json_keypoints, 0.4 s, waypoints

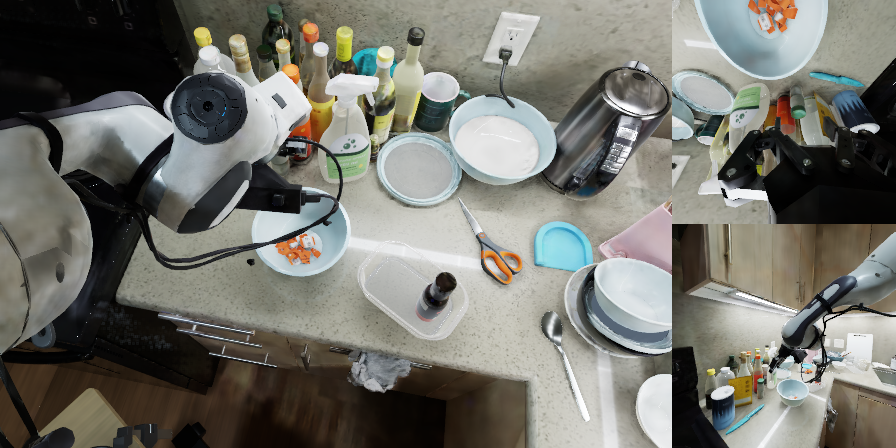R 638 290 196, 39 30 -87, -59 81 1, 64. Camera 364 -84 805, 35 29 -89, 65 -76 1
{"arm": {"points": [590.9, 254.2, 300.5, 662.6, 255.9, 195.5, 612.9, 324.0, 196.5]}}

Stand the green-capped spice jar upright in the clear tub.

{"arm": {"points": [616.3, 287.3, 272.1, 689.7, 288.4, 168.2, 639.5, 356.5, 167.9]}}
